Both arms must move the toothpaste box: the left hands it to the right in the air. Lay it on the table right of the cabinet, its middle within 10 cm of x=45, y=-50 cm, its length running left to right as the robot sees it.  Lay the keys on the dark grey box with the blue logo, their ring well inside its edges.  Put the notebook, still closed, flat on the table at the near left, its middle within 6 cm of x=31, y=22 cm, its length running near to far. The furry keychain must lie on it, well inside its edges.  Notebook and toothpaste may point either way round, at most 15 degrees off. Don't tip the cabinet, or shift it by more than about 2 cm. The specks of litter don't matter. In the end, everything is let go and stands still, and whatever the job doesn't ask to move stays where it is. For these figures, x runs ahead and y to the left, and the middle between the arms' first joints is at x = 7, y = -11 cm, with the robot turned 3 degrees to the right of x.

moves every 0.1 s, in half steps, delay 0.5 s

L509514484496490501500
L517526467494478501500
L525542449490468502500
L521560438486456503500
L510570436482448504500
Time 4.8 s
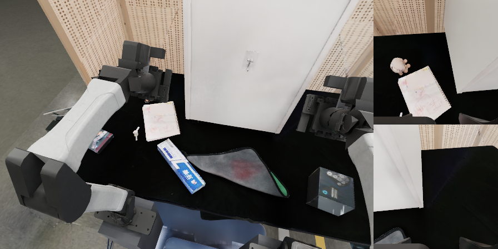C551 R595624342523567571595500469074 L476624380524565572595499469072

L503576434481444504500
L499574433481440504500
L499576433481440506500
L499578433479440507500
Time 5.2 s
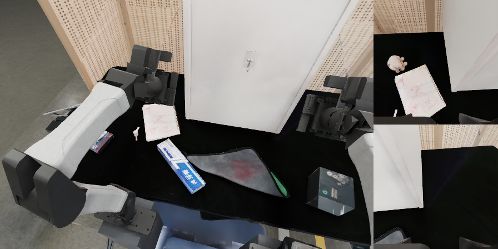C551 R595624342523567571595500469074 L482625375521565573596499473072

L499582433479440507500
L497580431479440507500
L498574431483442506500
L500568430485442506500
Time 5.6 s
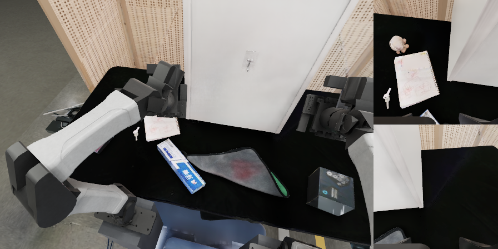C551 R595624342523567571595500469074 L488632366507570572600497493072

L505560433486442503500
L508556435490444500500
L508552439492446500500
L508554439494452499500
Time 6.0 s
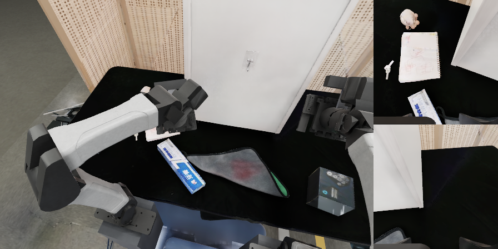C551 R595624342523567571595500469074 L492642356491576564599498516072

L510552444494458499500
L507540457494468499500
L502538463494476501500
L501536467495482503500
